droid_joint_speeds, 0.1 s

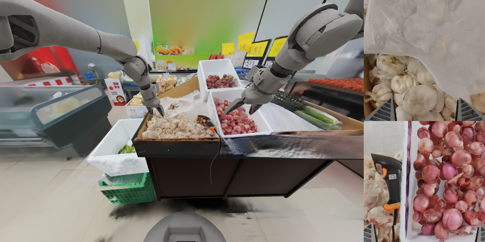R joints 123 -63 -156 -122 165 -42 -54, 505 -264 233, 51 2 -86, 3 -100 0, 119. L joints -82 32 138 -81 -146 50 23, 665 189 134, 42 -6 -90, -26 -96 -6, 74. Base. Camera 46 24 474, 84 0 -54, 0 -100 0

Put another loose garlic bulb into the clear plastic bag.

[0.00, 0.00, 0.00, 0.00, 0.00, 0.00, 0.00, 0.01, 0.02, 0.02, 0.03, 0.01, 0.04, 0.04, -0.06, 0.36, 0.000, 0.000, 0.00]
